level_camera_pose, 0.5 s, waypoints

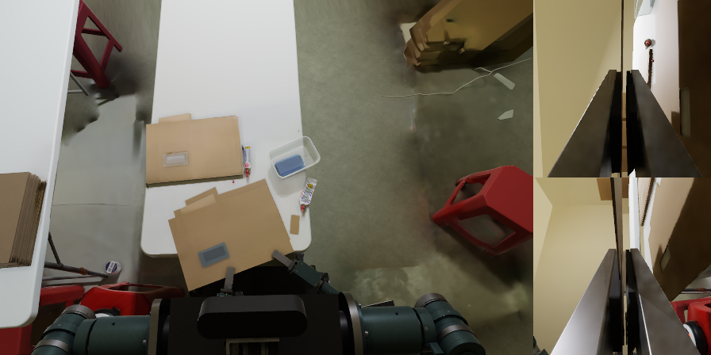R 42 1201 151, -82 0 57, 0 100 0, 2. L -108 1201 98, 14 -1 99, 0 100 1, 2. Camera 1291, 1 94 33, 100 -1 0
R511800288418500557500600500002 L473800274514499599500600501002

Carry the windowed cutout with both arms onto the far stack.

R487797325427500568500600500000 L448797316526500597500600500000
